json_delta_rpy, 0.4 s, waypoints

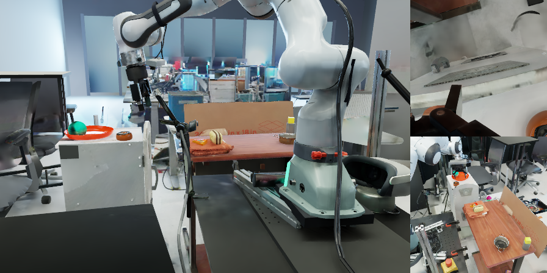R 441 480 194, 0 -21 -98, -98 21 -5, 87. Camera -751 383 374, 97 -11 -24, -11 -99 0

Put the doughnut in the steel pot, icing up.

{"arm": {"position": {"x": -21.0, "y": 96.7, "z": -15.7}, "rotation": {"roll": -3.2, "pitch": 3.4, "yaw": -7.6}}}
